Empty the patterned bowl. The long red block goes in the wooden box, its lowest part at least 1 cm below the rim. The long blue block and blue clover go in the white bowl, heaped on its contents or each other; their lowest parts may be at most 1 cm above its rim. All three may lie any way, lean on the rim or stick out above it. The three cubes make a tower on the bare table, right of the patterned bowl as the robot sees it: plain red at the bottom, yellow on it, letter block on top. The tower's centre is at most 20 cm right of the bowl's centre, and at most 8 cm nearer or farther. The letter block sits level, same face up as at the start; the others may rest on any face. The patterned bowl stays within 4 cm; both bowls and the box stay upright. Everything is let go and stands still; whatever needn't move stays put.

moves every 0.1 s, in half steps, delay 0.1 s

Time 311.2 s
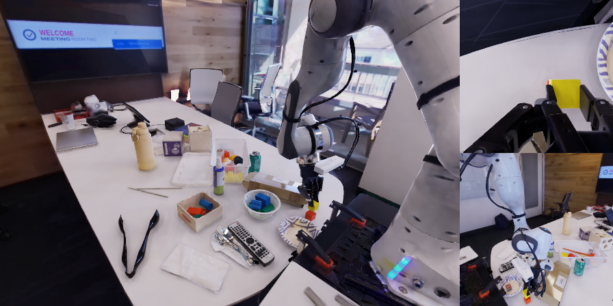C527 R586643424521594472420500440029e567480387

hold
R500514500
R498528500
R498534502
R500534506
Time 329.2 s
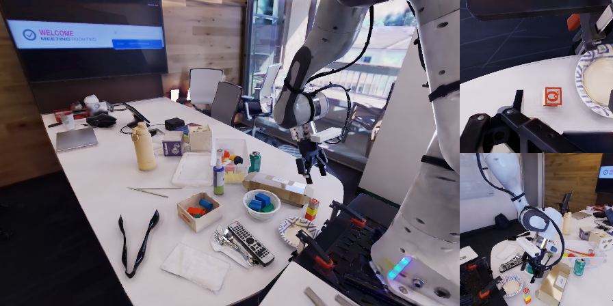C527 R586618424531586460421500439088e572467376

hold
hold
hold
hold
hold
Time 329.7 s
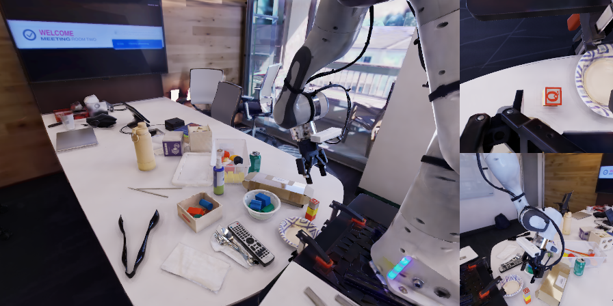C527 R586618424531586460421500439088e572467376

done
